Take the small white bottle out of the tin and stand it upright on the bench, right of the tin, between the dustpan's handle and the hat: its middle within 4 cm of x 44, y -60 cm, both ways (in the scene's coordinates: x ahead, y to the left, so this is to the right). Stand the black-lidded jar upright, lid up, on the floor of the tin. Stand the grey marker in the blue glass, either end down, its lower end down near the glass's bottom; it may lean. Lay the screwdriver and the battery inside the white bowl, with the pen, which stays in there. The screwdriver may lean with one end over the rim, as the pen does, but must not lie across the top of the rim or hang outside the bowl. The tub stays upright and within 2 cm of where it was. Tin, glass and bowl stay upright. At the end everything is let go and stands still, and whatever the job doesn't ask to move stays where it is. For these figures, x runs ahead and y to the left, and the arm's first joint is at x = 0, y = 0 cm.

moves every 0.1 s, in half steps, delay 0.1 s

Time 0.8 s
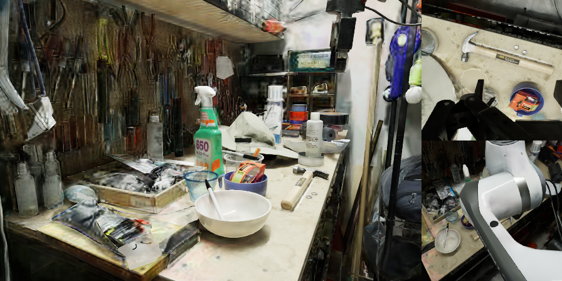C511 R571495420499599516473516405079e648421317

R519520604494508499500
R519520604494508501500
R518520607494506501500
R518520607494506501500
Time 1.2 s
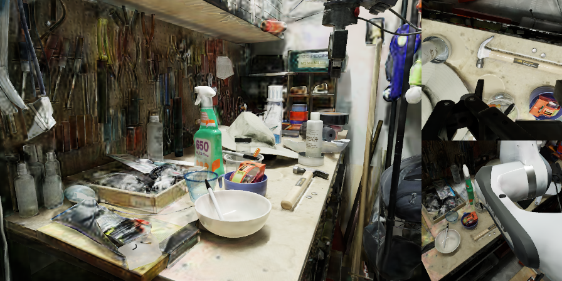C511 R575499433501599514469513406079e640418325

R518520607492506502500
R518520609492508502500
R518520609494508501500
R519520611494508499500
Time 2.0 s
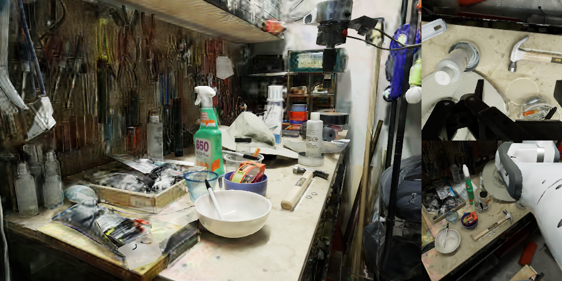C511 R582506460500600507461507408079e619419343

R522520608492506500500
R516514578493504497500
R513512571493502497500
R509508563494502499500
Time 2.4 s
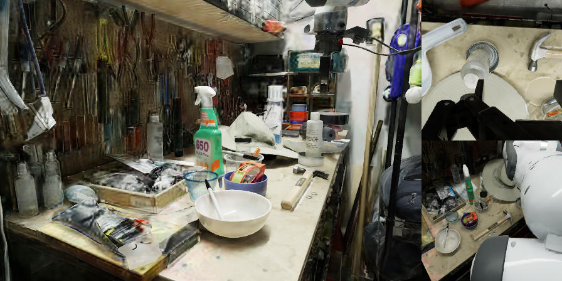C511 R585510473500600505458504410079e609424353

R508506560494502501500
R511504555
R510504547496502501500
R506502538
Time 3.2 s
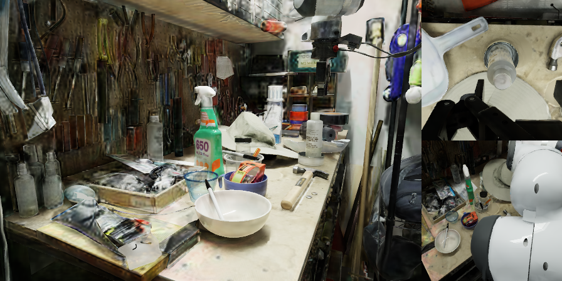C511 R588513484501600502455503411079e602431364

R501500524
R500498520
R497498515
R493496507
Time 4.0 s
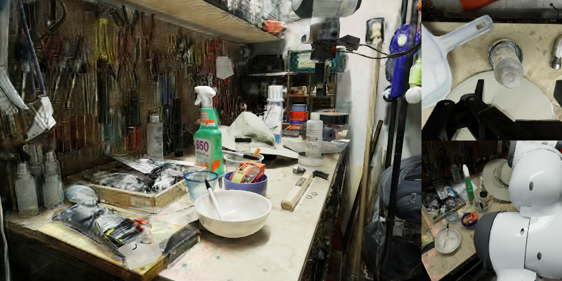C511 R588513488501600501455501411079e600435368

hold
hold
hold
hold
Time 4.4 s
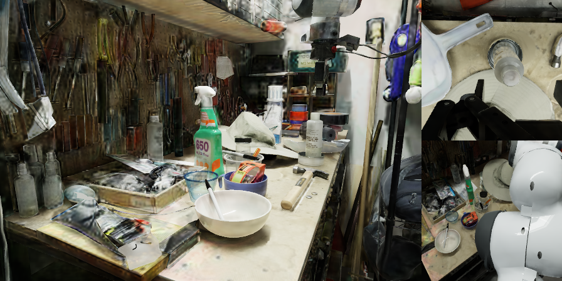C511 R588513488500600500455500411079e600435369

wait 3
R498510500
R495522503
R487552507
R482576512
R486568513
R490574510
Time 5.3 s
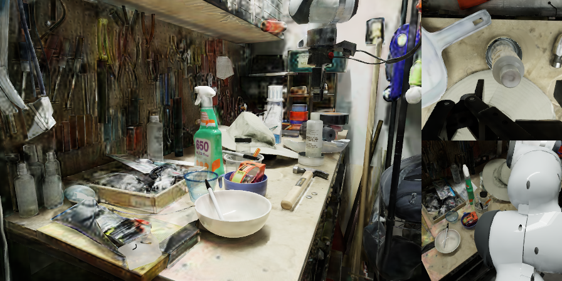C511 R586518488500600499455499411079e599437371

R495568507
R497560505
R500554502
R500546500
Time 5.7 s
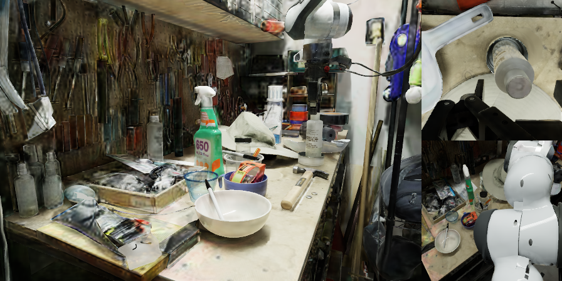C511 R585528490501600498455499411079e597440373

R502540500
R502532500
R502528500
R502522498
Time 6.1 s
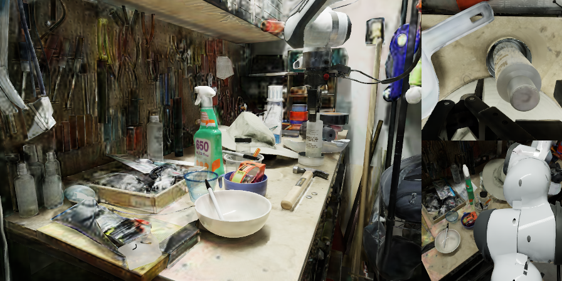C511 R585533490501600498455499411079e596441374

R500522498
R500522498
R500524498
R502520498
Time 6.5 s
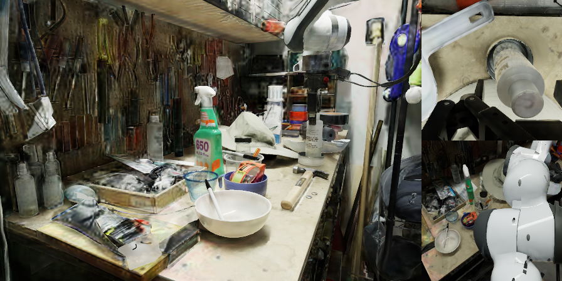C511 R585536490501600498455499411079e596442375

R502514500
R502508500
R502506500
R502504500
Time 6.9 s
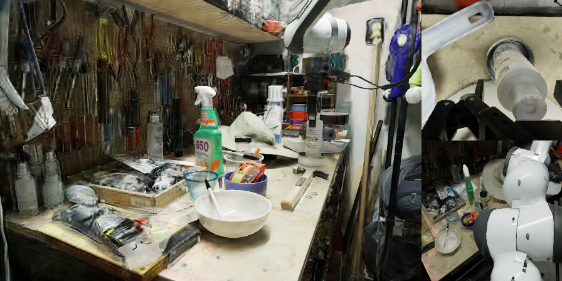C511 R585537490501600498455499411079e596442375

R502504498
R501504496
R499502494
R498498492
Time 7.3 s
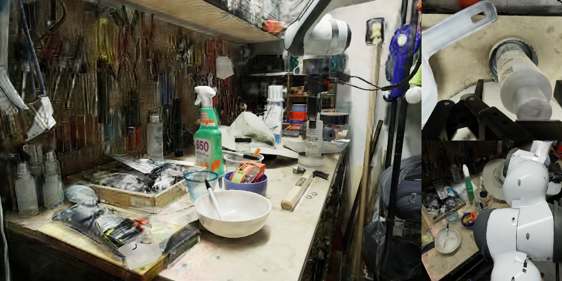C511 R585539491501600500455500411079e596442375

R498494492
R499492494
R499492494
R499496496
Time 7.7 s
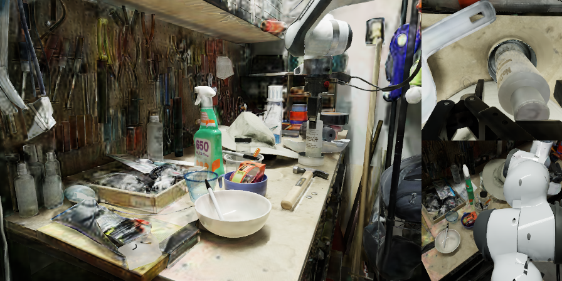C511 R585538490500600500455500411079e596441374

hold
hold
hold
hold
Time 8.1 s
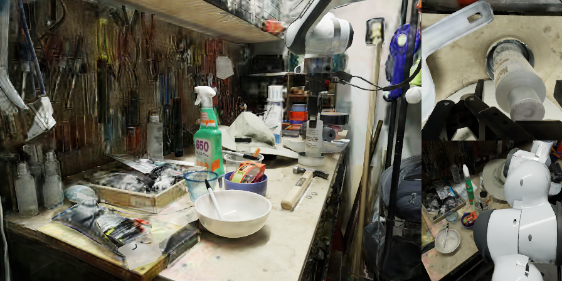C511 R585538489499600500455500411079e596440374

hold
R503500504
R503500504
R503500504
R503500504
R503500504
R503500504
R503500504
R503500504500500498460
R503502504500500498460
R503500504500500498460
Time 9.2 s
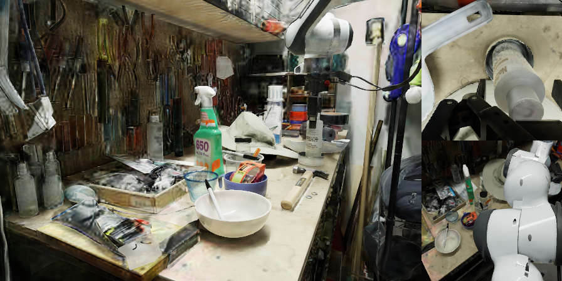C511 R585538489499600500455500411071e596440374

R503500504500500498460
R503502504500500498460
R503502504500500498460
R503502504500500498460
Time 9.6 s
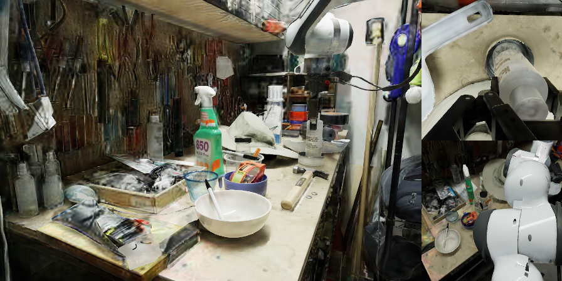C511 R585538489499600500455500411050e596440374

R503502504500500498460
hold
hold
hold
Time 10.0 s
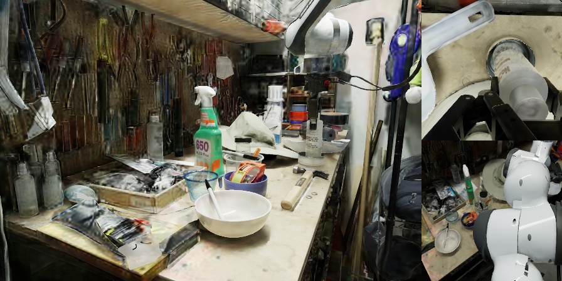C511 R585538490500600500455500411050e596441374

hold
R500494498
R499488496
R496466493
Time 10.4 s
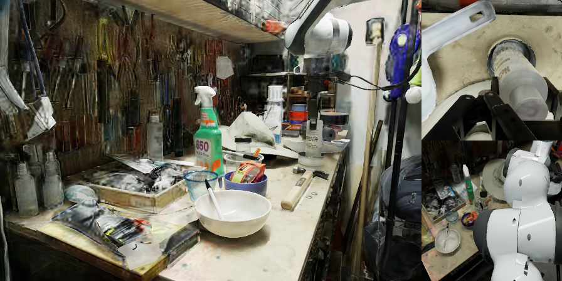C511 R585538490500600500455500411050e596441374

R494446489
R493422495
R496404501
R508416527
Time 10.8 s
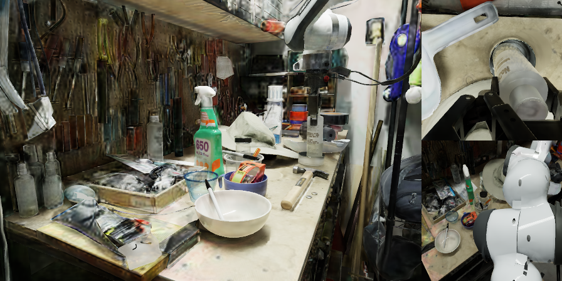C511 R585533491502600500456501410050e596441374

R520434549
R523460550
R524490567
R520512578
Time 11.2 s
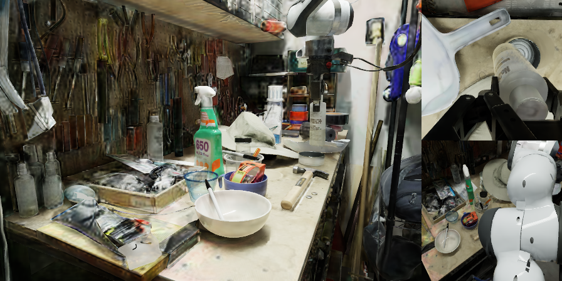C511 R590524496503600501454502411050e598443377

R509518574500498508490
R502534561500498508490
R493540544500498508490
R486540531500498510490
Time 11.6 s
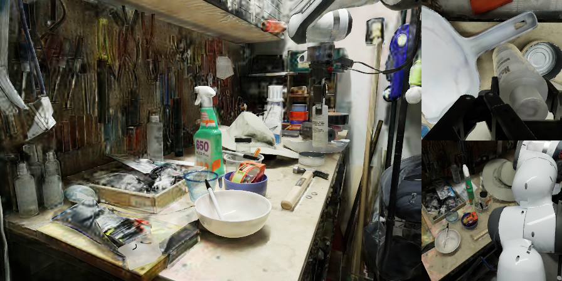C511 R595528505505600500454502411050e599451385

R482530522500498510490
R483522516500498512490
R482514514502498512490
R482510512503498514490
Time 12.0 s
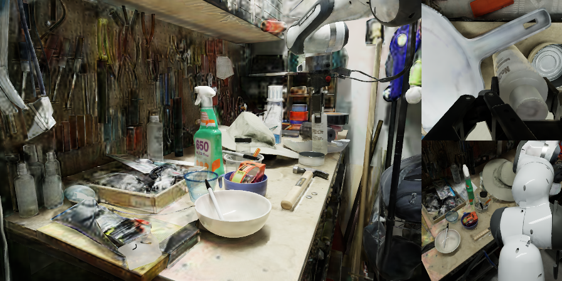C511 R595535507506600499454502411050e599456389

R482508510503498514490
R482510510505498513490
R482510510505498513490
R481508508505500513490
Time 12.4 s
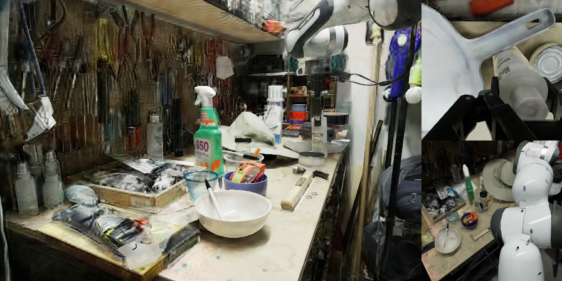C511 R595538508506600499454501411050e599458390

R481508506503500514490
R482504504503500514490
R482504504503500514490
R482504504502500512490
R482504504502500512490
R482504504502500512490
R480504504502500512490
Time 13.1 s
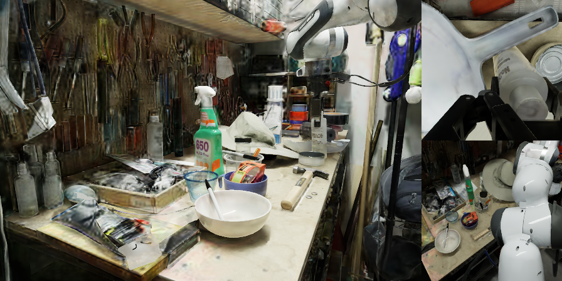C511 R595538508505600499454501411050e599458390

R480504504502500512490
R480504504502500512490
R480504504502498512490
R480504504502498512490
R480504502502500510490
R480504502502500510490
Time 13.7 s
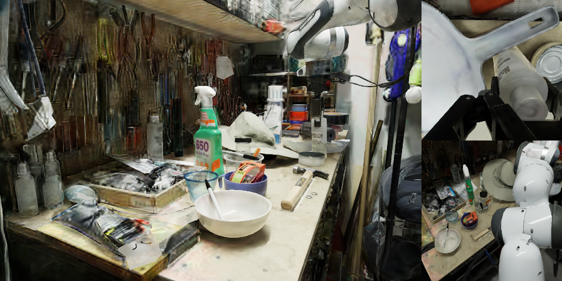C511 R595538508505600499455501411050e599458390

R480504502502500510490
R480498502502500510490
R478492502502500510490
R478492502502500510490
R478492501502500510490
R480496500502500510490
R482498502502500510490
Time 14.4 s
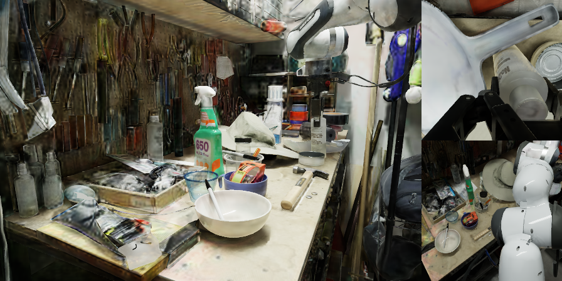C511 R595538508504600499455501411050e599458390

R482500502502500510490
R482502502502500510490
R482500502502500510490
R482500500502500510490
R482500500502500510490
R482500500502500510490
R484500499502500508490
R489502496501500506490
R491500496
R493500493
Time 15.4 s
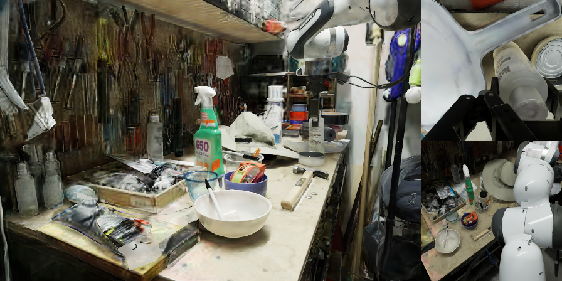C511 R593538509502600500455501411050e600458390

R494500493
R496500491
R498500490
R498500492
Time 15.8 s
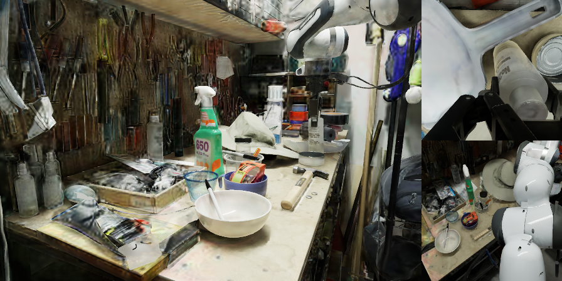C511 R593538510501600501455501411050e600458390

R498500492
R498500492
R501500494
R501500496
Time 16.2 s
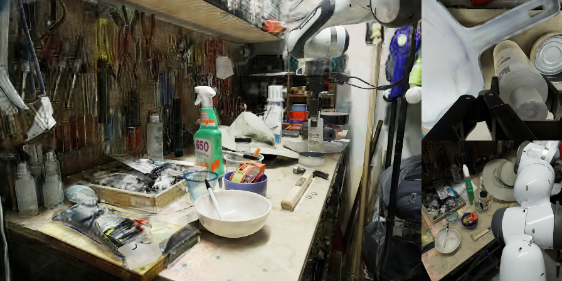C511 R592538509500600501455501411050e600457389

R503500495
R504500497
hold
R504500497498500498526
R504500497498500498526
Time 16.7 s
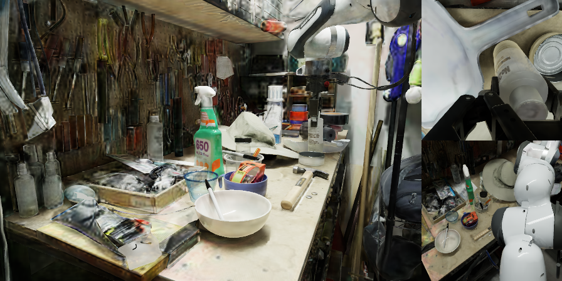C511 R592538509500600501455501411050e600457389

R504500497498500498526
R502496502500500500518
R503492505502500500509
R502492508
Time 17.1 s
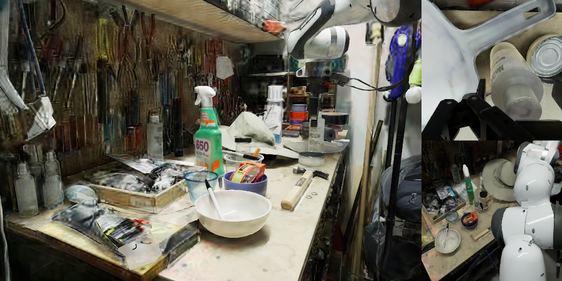C511 R592539508500600499455499411076e600457389

R502492508
R502492508
R502492508
R503494505
R503498505
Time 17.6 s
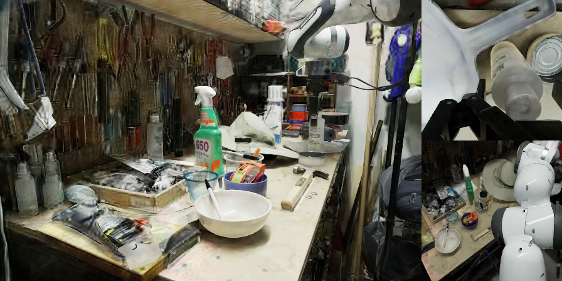C511 R592539508500600500455500411076e600457389

R503500504
R503486504
R503470504
R500432500
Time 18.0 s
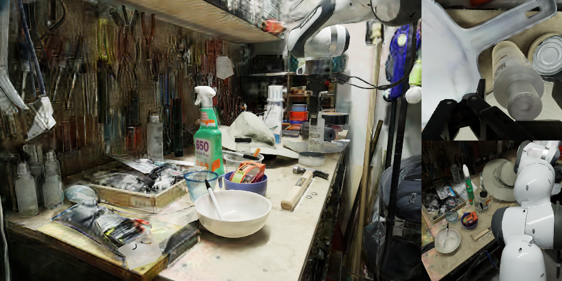C511 R592538508500600501455500411076e600456389

R496402493
R476398472500506502500
R460408453503512504500
R444448434503516504500
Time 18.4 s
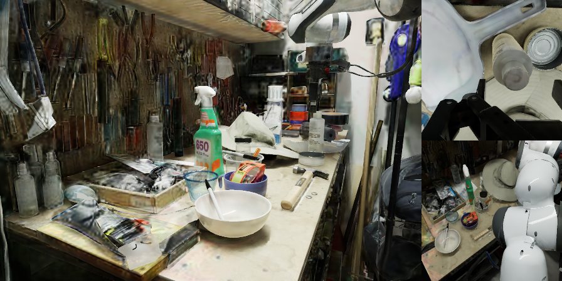C511 R590525509498600502455501411076e601453387

R436484417501516504500
R432510410503516504500
R456520427502514502500
R460526424502514502460
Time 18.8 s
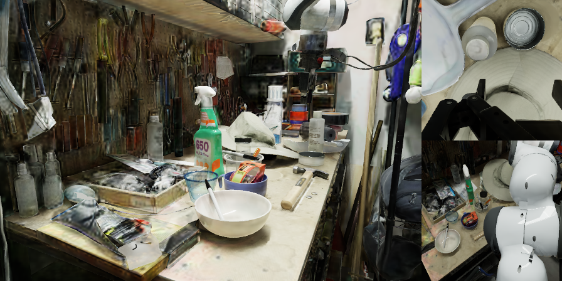C511 R580519501494600504450501414076e599445380

R460528423502514502460
R453528418505514503460
R461522430504510501463
R458522427504510501473
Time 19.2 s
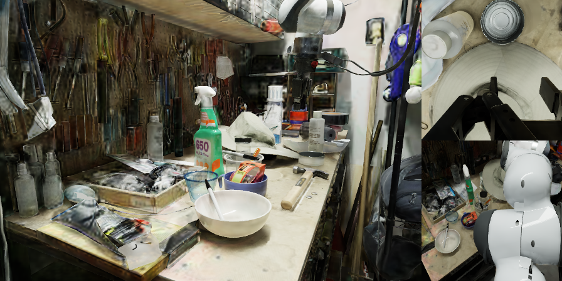C511 R572523493492600506445500416047e597439372

R456522425505512503483
R449524421505514503493
R462520432504510501500
R459518431504510501500
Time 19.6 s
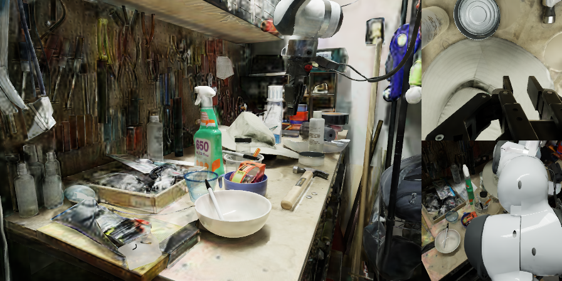C511 R563526485490599508442500419025e597434366

R455520430507512503500
R447522423507512503500
R460518435505510503500
R455518432505510503500
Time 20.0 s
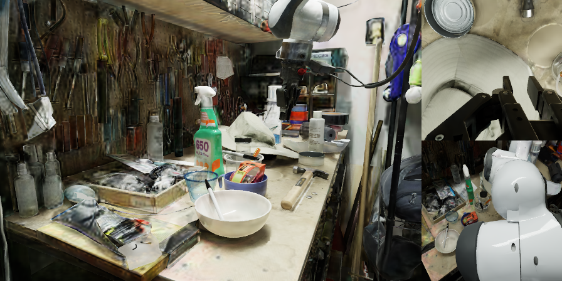C511 R556528477488599510438500421025e597431360

R455518432507510503500
R446520425507512503500
R459516437505510503500
R456516434505510503500
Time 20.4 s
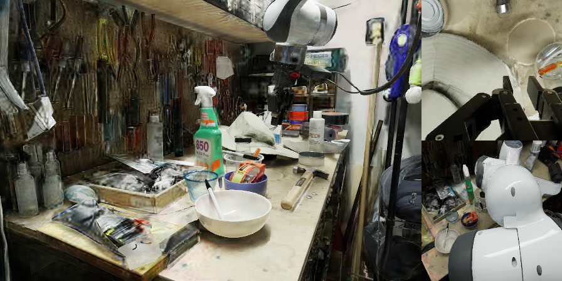C511 R547531469487598512435500424025e598428356

R454518434507510505500
R446520427507512505500
R459516439507510503500
R461514441505508503500
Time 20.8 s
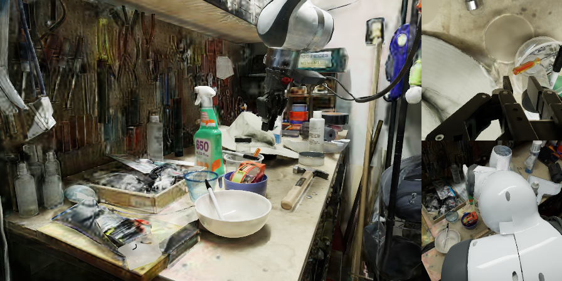C511 R539534461485598514432500427025e598427352

R469512447505508503500
R470510451505508503500
R473510457506508501500
R477508460506506501500
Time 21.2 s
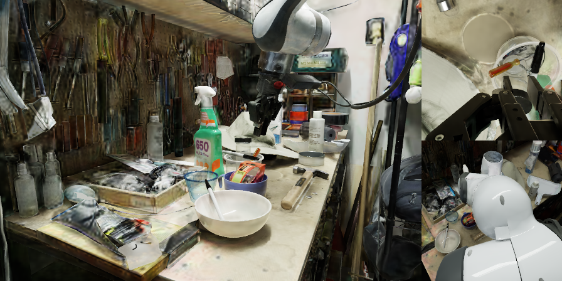C511 R533536454483597516430499429025e598426350

R483506467504506501500
R488504472504506501500
R491502477504504501500
R491502477504504501500
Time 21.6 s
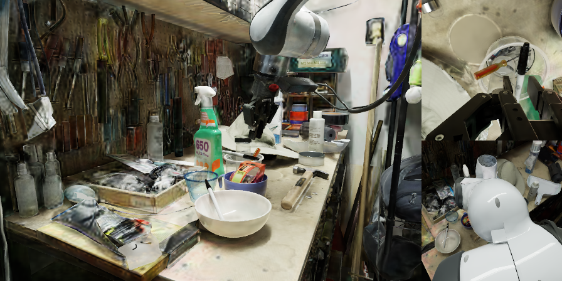C511 R529537450483597517429500430025e598425349

R491502477
R491502475
R494502479
R496500482
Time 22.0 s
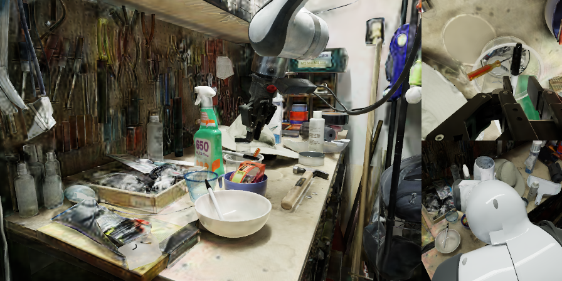C511 R527538449483597517428500431025e598425348

R500500488
R502500489
R504498491
R504498491
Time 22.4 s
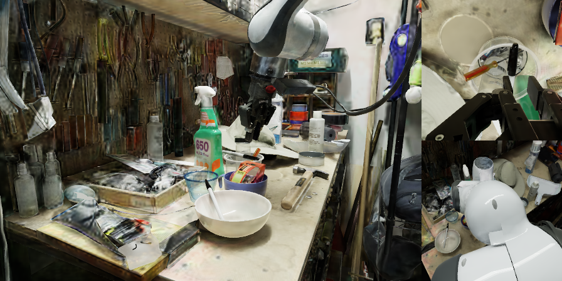C511 R527538448483597518428500431025e598425348

R502498491
R500498492
R501500496
hold
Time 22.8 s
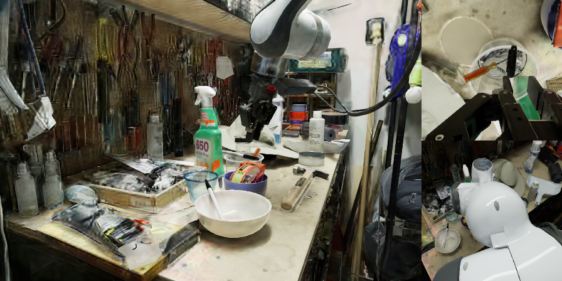C511 R527538447483597519427501431025e599424347

hold
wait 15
R499508504
R497514507
R492532512
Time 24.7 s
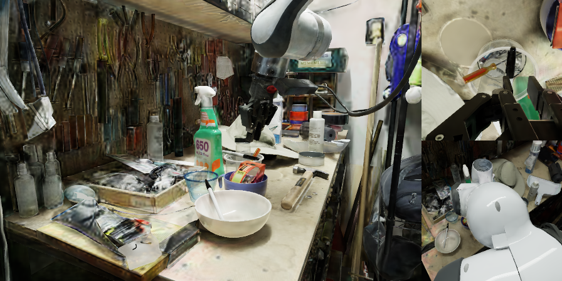C511 R527538446483597519427501431025e599424347

R489546517
R487540515
R483542516
R480538514
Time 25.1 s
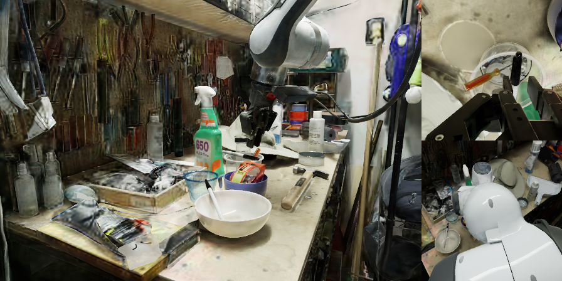C511 R528543448484597520427502432025e596426349

R480534512
R482530512
R482526510
R484522509
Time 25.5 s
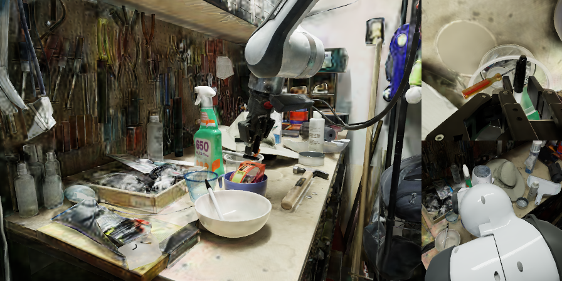C511 R527548449485597520427502432025e593428351

R483520508
R485516505
R485514505
R485514505
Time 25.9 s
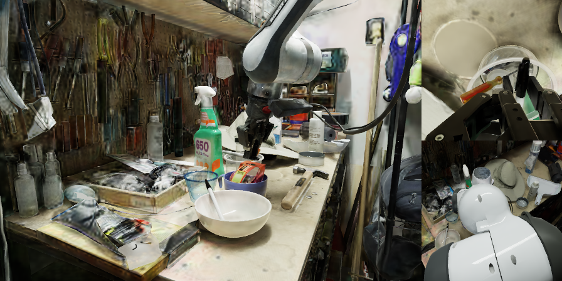C511 R526551450485597520427502432025e591429352

R485510505
R486508503
R486504503
R488502502
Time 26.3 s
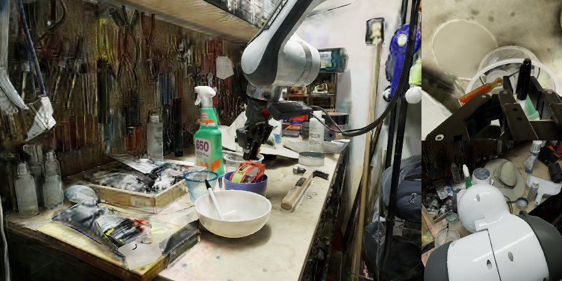C511 R526552450485597520427502432025e590430353

R488500502
R488502502
R490502502
R494502501
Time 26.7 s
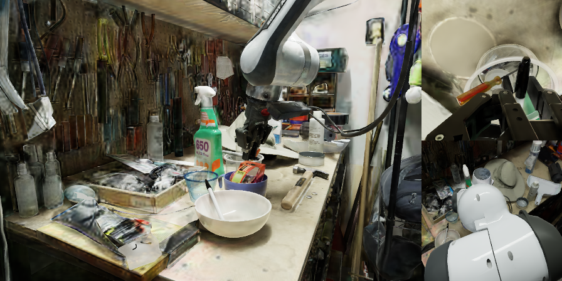C511 R525552450483597519427501431025e590430353

hold
hold
hold
hold
